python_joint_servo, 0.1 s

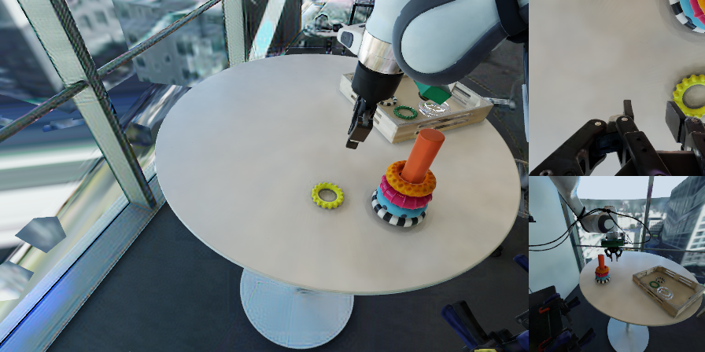R joints 2 26 9 -114 -6 146 -31, 621 123 109, 8 1 -100, -73 68 -5, 35. Camera 281 510 499, 61 -32 -72, -47 -88 -1
arm.servo_j([0.042, 0.453, 0.159, -1.997, -0.113, 2.539, -0.534])
arm.gripper.move(0.035)

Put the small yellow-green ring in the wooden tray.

arm.servo_j([0.095, 0.434, 0.159, -2.021, -0.127, 2.507, -0.450])
